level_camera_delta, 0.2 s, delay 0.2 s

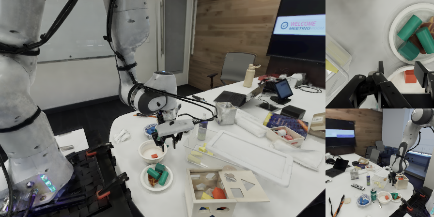R 26 484 552, 7 100 0, -96 7 -27, 50. Camera 636, 0 46 89, 100 0 0

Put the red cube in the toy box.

R458521538500493507501
